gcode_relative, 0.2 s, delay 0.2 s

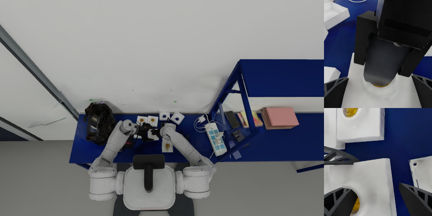R 387 -28 38, 25 33 -91, -12 -92 -36, 55. L 390 1 45, 1 -73 -68, -100 -1 0, 86. Camera -81 -33 1395, 46 -3 -89, -2 -100 2

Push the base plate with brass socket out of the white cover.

T1 G91 G1 X0.0 Y-0.7 Z-1.4 A-0.2 B0.1 C0.0 S54.6
T2 G91 G1 X-0.1 Y-1.4 Z2.0 A-0.2 B0.0 C-0.2 S45.0
